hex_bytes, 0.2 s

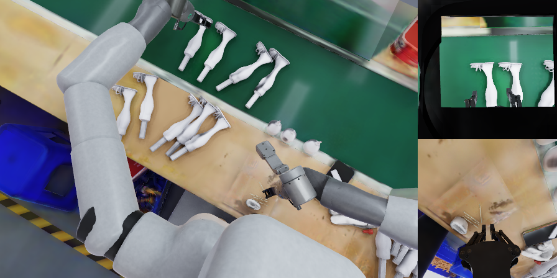R 205 907 24, 0 100 -1, 89 0 45, 10. L -41 848 584, 19 90 39, 90 0 -43, 72. Camera 962, 0 98 20, 100 0 0

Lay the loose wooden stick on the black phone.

8157B38018028007F8DEB800800800800800800000
